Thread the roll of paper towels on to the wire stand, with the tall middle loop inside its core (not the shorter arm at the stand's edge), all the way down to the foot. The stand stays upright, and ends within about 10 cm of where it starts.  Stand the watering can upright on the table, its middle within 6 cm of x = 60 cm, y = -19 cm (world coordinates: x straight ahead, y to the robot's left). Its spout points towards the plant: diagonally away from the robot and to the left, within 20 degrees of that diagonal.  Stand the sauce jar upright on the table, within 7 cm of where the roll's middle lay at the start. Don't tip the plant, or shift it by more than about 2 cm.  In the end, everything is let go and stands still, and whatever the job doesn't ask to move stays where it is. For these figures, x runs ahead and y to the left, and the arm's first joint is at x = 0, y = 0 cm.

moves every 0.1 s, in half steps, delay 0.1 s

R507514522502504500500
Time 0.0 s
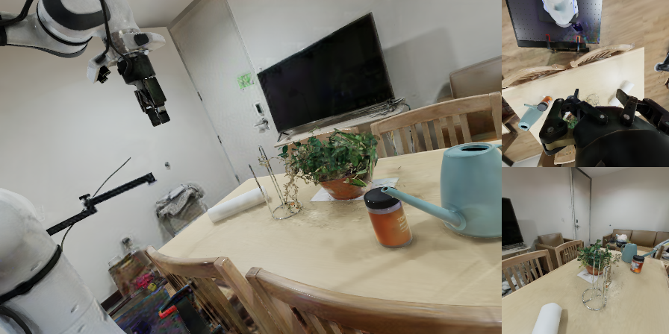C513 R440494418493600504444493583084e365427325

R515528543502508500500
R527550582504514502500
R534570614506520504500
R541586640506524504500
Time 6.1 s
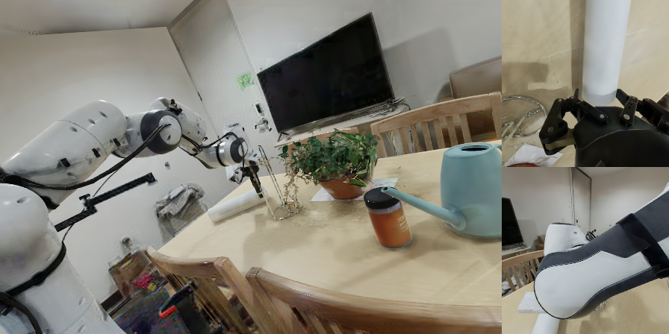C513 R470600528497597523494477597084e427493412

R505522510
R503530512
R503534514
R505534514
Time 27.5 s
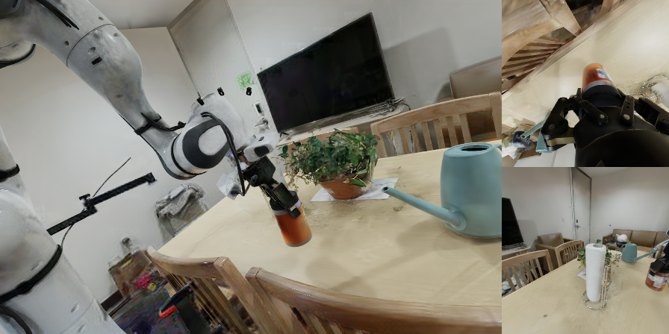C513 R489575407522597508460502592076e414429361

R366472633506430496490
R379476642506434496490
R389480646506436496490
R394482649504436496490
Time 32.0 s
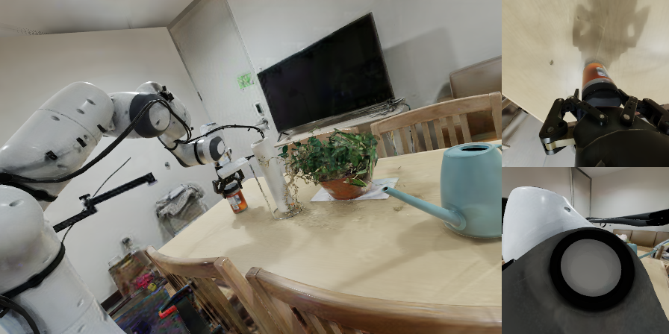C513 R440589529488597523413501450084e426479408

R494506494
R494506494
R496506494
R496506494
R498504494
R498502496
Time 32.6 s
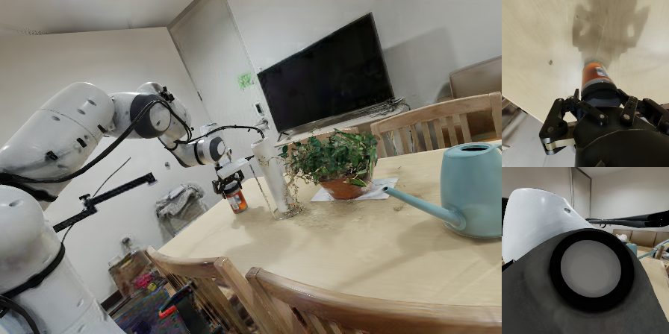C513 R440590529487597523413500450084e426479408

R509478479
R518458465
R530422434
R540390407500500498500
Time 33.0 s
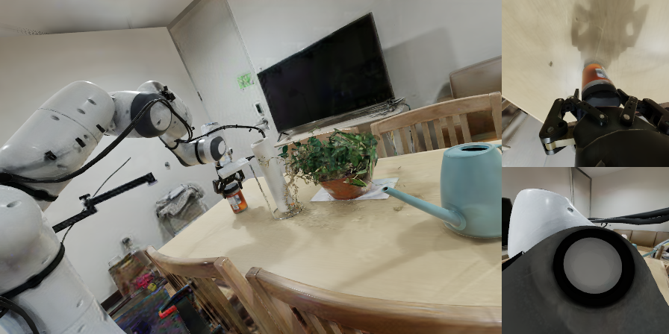C513 R442588527486596523413499451084e428475405

R530368374498510496500
R514360349496520498500
R497362330496530496500
R490368320496538496500
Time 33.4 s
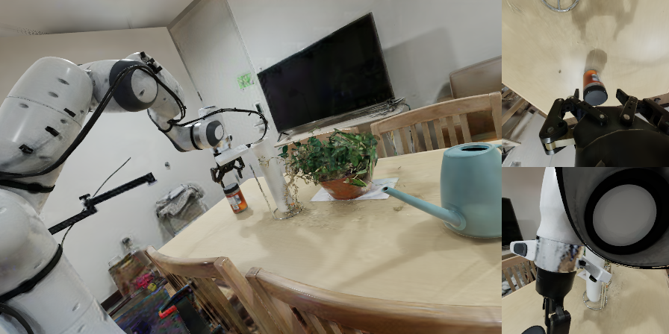C513 R447569513486596523410498457084e428458393

R488372314494542496500
R492376312494544494500
R502380311496546494500
R510384311496548494500
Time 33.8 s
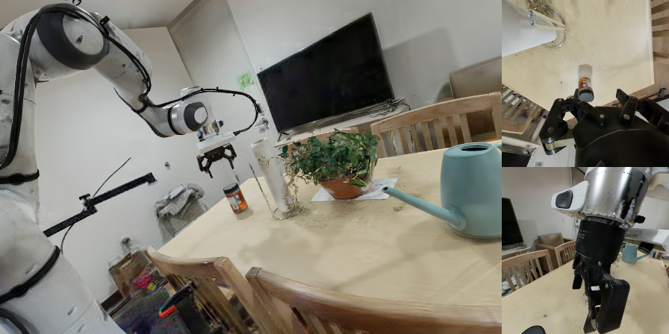C513 R445551492489597523403495475084e417437376

R523392306496548494500
R533400303496548494500
R545412305496548494500
R557422306496546494500
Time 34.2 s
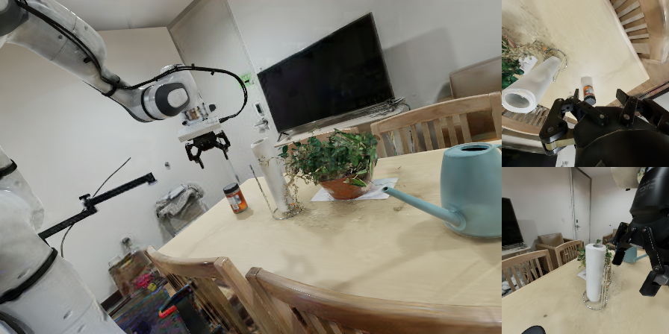C513 R450537468494597523400495498084e400426360

R570434311496544494500
R578444316498544496500
R587458326500542498500
R593468332500542498500
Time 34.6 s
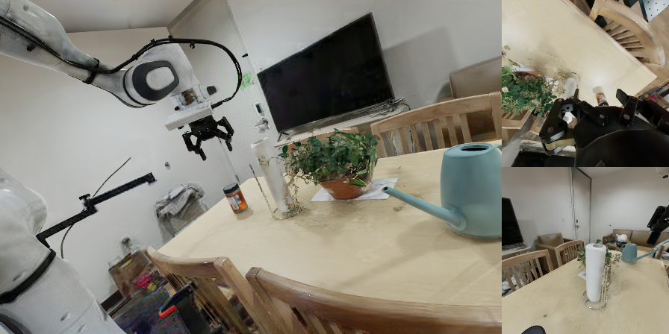C513 R463529441501598520402497520084e385422350

R598476339500540498500
R598480343500538500500
R604486347500536500500
R608490349498536498500
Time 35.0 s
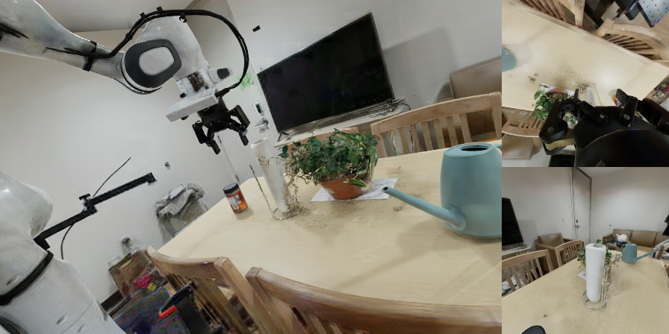C513 R479527418504598519409496541084e382422346

R617498356498538498500
R623506366496540498500
R636520381496542500471
R651530396496546500471
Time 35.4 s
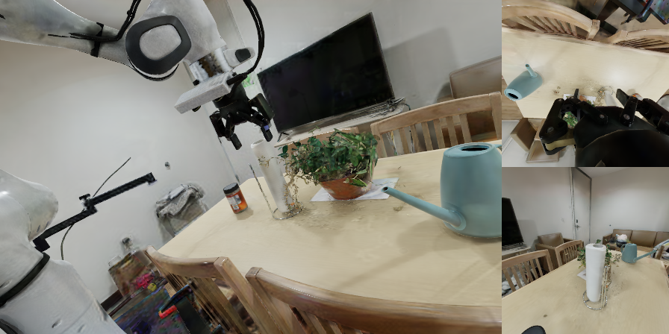C513 R495527396508598516419497558081e387422345

R667544413498548500474
R677556422498550500483
R684568434496550500493
R689576443496552500500
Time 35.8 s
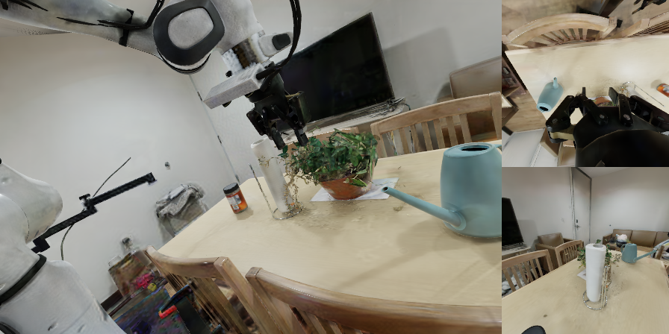C513 R516534382510599512435497576055e403424346

R691582453496552500500
R692586459496552498500
R690584461496550498500
R686582462496548498500
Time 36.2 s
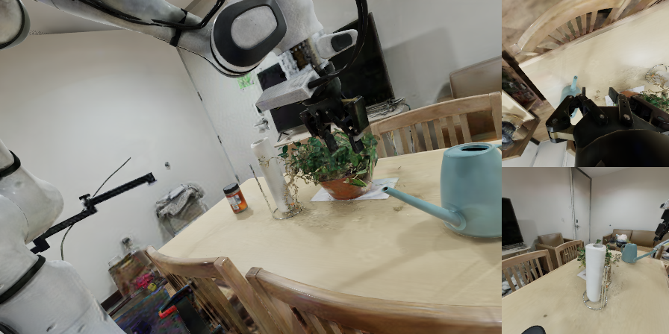C513 R539546375511599508456498590055e425432347

R664568467496542496500
R643556473496536496500
R599534483494524496500
R566514492494514498500
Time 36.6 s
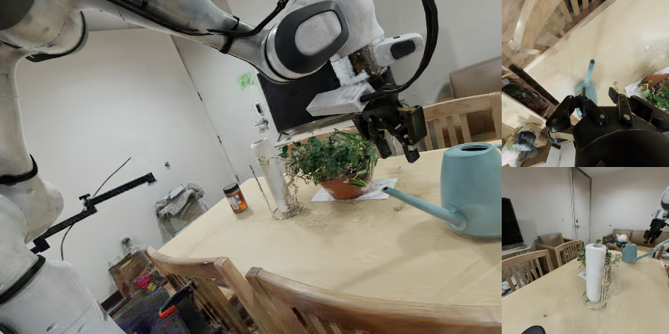C513 R557556371512599506473498596055e441442348

R538498498494506498500
R524488496496504498500
R518488493496504498500
R513490491496504498500
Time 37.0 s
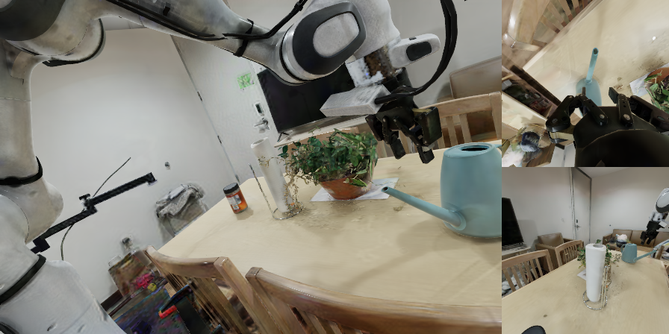C513 R561557371512599505475498597055e444446349

R512494493
R508498497
R504502500
hold
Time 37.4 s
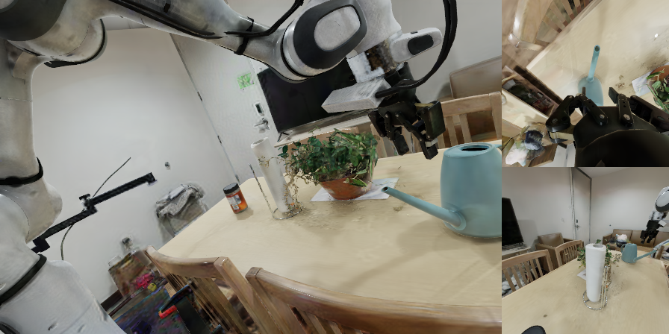C513 R562556370513599503476500597055e445446350

hold
hold
hold
hold
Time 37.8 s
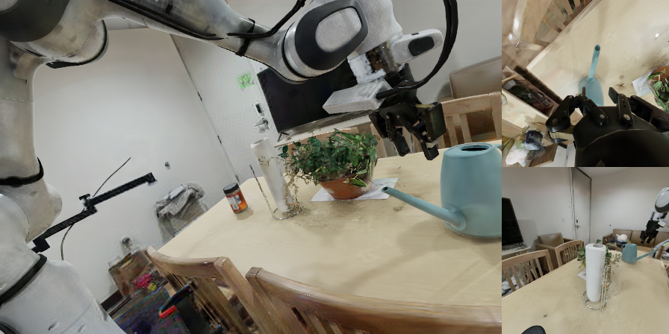C513 R562557370513599503476500597055e446447350

hold
R496526496500498500500
R492552495
R488596493500496500500
R489632493500494498500
R491642493500494496500
R496636494500494496500
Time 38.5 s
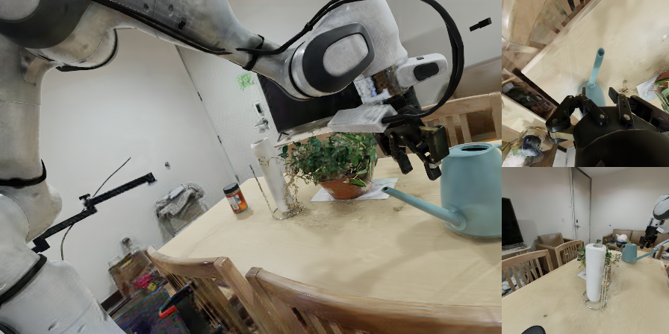C513 R560572370511599503476500597055e449451351

R500608496502494496500
R502580498502494496500
R506554498502494494500
R510538497502496494500
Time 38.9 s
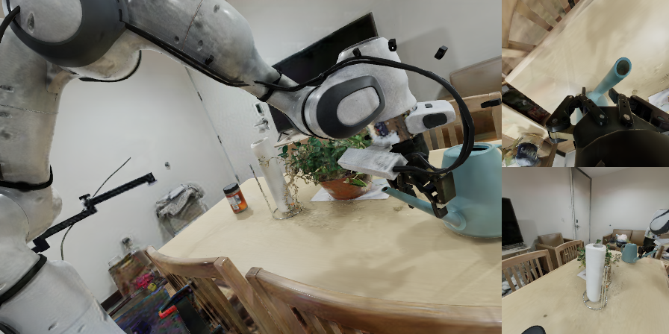C513 R559588369511599502476500597055e455458351

R510526497502496494500
R510520499502496496500
R510516499502496496500
R510514499502496496500
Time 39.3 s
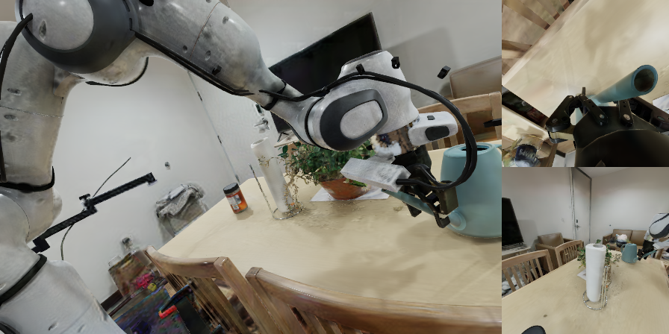C513 R559591369511599502476500597055e456461352

R510510499502496496500
R510506499502496494500
R510502499502496494500
R508502499502496494500
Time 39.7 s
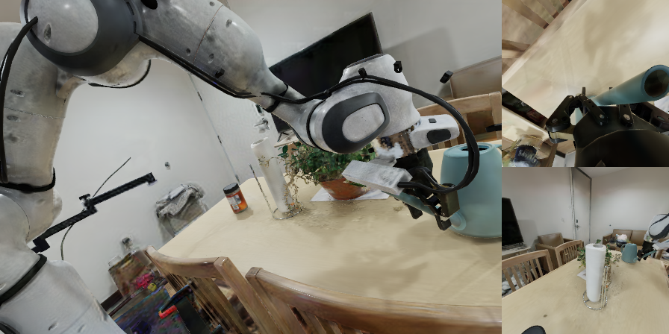C513 R559592369511599502476500597055e457461352

R506500500502496496500
R506502498502496496500
R504502498
hold
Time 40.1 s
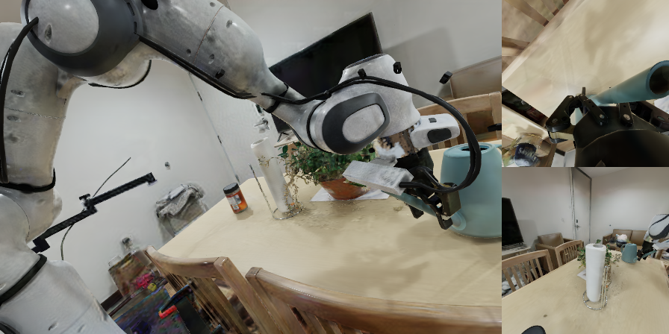C513 R560592369513599502475501597055e457462352

hold
hold
hold
R496498502
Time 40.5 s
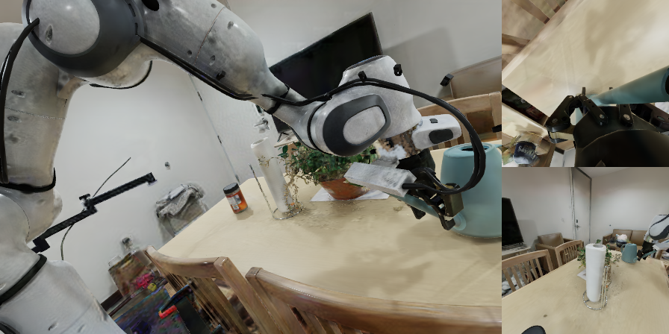C513 R561593369513599502474501597055e457462352

R496498504
R496498504
R496498504
R496498504502500500460
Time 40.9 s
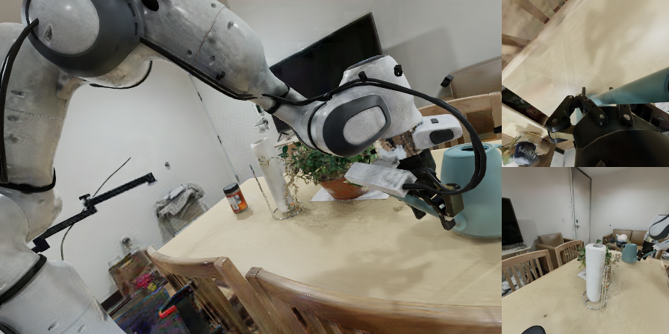C513 R561593369513599503474501597055e457462351

R496498502500500500460
R496498502500500500460
R496498500500500500460
R498496500500500500467
